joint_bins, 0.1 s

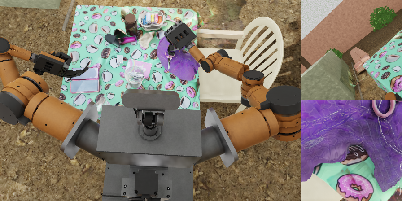R joints 146 -82 9 27 -99 -35 -18, 622 -87 38, 13 10 -99, -99 -6 -14, 6, tips -96 -84 138, -80 -91 137, -51 -99 132, -37 -90 43, -19 -109 35. L joints -70 -55 -154 95 -110 -125 -16, 431 509 146, 94 0 -35, 1 -100 3, 151, tips -94 46 167, -183 207 115, -160 232 110, -37 91 42, -19 109 34. Camera -300 -7 1375, 37 1 -93, 6 -100 1

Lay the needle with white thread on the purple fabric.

129 121 124 117 127 126 134 9 128 128 128 128 128 128 128 128 128 128 128 128 128 128 128 128 128 128 128 128 128 128 255 128 128 128 128 128 128 128 128 128 128 128 128 128 128 128
